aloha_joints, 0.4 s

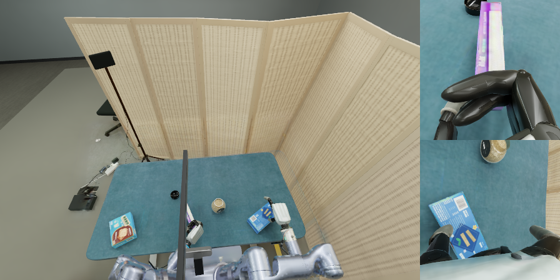R joints -2 -63 3 -94 -95 95 -2, 300 -400 236, 50 36 -79, 83 7 55, 104, tips 1 72 132, -8 165 132, -17 81 89, -32 82 77, -48 77 69. L joints -23 -116 1 -90 89 66 125, 302 47 85, 68 23 -70, 39 -92 8, 35, tips 10 93 117, 30 128 141, 39 79 103, 47 80 80, 66 76 77. Camera -76 -56 1246, 69 -4 -73, -7 -100 -2
[-0.394, -2.021, 0.023, -1.564, 1.558, 1.156, 2.185, 0.34, 0.010, 0.093, 0.117, 0.030, 0.128, 0.141, 0.039, 0.079, 0.103, 0.047, 0.080, 0.080, 0.066, 0.076, 0.077, -0.028, -1.104, 0.047, -1.641, -1.657, 1.651, -0.033, 1.00, 0.001, 0.072, 0.132, -0.008, 0.165, 0.132, -0.017, 0.081, 0.089, -0.032, 0.082, 0.077, -0.048, 0.077, 0.069]

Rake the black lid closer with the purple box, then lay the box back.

[-0.387, -2.076, 0.051, -1.444, 1.584, 1.163, 2.151, 0.00, 0.010, 0.093, 0.117, 0.030, 0.128, 0.141, 0.039, 0.079, 0.103, 0.047, 0.080, 0.080, 0.066, 0.076, 0.077, -0.028, -1.104, 0.047, -1.641, -1.657, 1.651, -0.033, 1.00, 0.001, 0.072, 0.132, -0.008, 0.165, 0.132, -0.017, 0.081, 0.089, -0.032, 0.082, 0.077, -0.048, 0.077, 0.069]
